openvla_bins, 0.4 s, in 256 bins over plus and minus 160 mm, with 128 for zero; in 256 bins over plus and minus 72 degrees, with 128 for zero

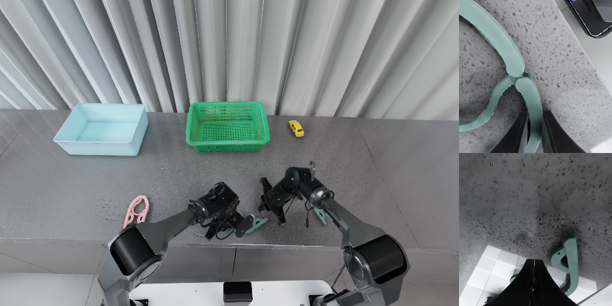R 115 196 794, -37 58 73, 32 81 -49, 0. L -22 254 789, -4 62 78, -58 62 -52, 12. Camera 788, 2 -63 -78

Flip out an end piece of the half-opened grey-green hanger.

127 140 141 126 130 131 0 127 126 126 127 124 123 0
